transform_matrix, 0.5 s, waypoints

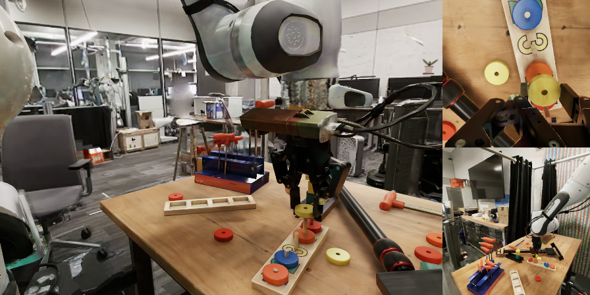R 461 -63 74, 1 -1 -100, -2 100 -1, 36. Camera 65 -308 277, 63 75 -21, 76 -65 -2
matrix: -1.000 -0.018 0.013 0.461 -0.018 1.000 -0.009 -0.063 -0.013 -0.009 -1.000 0.074; gripper: 0.036

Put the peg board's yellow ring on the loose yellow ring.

matrix: -0.879 0.477 0.002 0.462 0.477 0.879 -0.002 -0.122 -0.002 -0.001 -1.000 0.058; gripper: 0.001
